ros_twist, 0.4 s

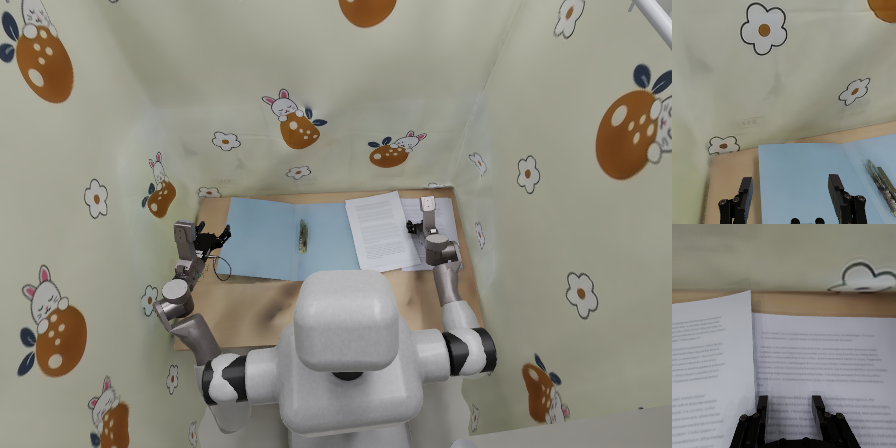R 548 -325 21, 77 -1 -64, -4 -100 -3, 41. L 466 338 261, 93 -24 -28, -26 -97 -3, 70. Camera -147 18 1212, 52 -3 -85, -11 -99 -3

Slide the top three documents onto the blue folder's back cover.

right_twist: {linear: {x: 0.000, y: 0.021, z: -0.001}, angular: {x: -0.02, y: 0.01, z: 0.03}}
right_gripper: {position: 0.070}
left_twist: {linear: {x: 0.000, y: 0.000, z: 0.000}, angular: {x: 0.00, y: 0.00, z: 0.00}}
left_gripper: {position: 0.070}
